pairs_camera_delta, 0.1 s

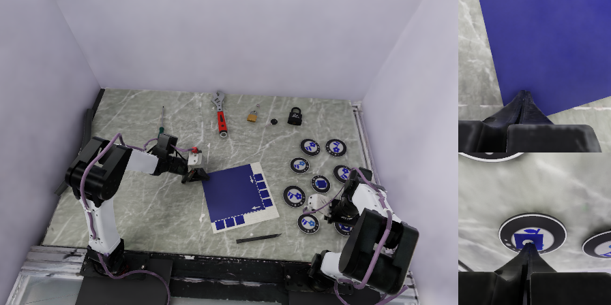R 384 236 909, 0 53 85, 23 -82 52, 0. L -82 90 1005, 91 25 33, -4 85 -53, 0. Camera 920, 1 -53 -85

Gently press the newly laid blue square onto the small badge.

R: position x=+2 y=-28 z=-15 rotation rx=+7.6 ry=+2.5 rz=-1.9 | L: position x=-12 y=+16 z=+15 rotation rx=-3.1 ry=-4.8 rz=+0.6
